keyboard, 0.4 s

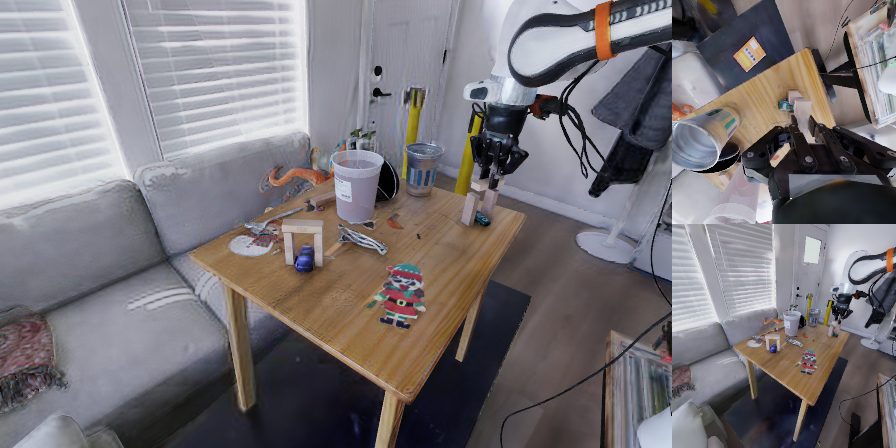R 341 328 710, 0 100 -1, 43 0 -90, 24. Camera 433, 0 53 85, 100 -1 0

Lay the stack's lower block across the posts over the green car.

> x24
